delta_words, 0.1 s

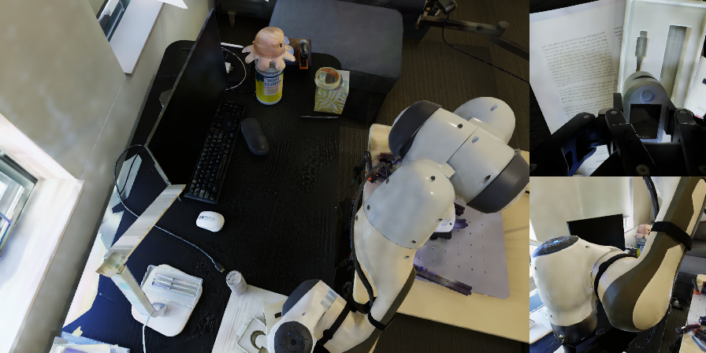R 51 1014 20, 0 100 1, -48 0 -88, 36. Camera 1102, 1 89 46, 100 -1 0

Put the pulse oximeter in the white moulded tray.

R left 7 down 27 near 15 cw 3 close 36
